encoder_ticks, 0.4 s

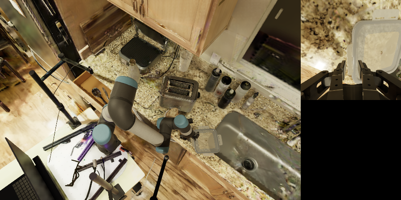R joints -241 -69 122 -167 -92 -103, 389 -442 49, 16 -36 -92, 64 -67 38, 25. Camera -110 -497 1435, 35 30 -89, 65 -76 0
-692,1263,3440,152,998,872,25

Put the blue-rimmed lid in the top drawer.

-693,1295,3437,123,998,872,25
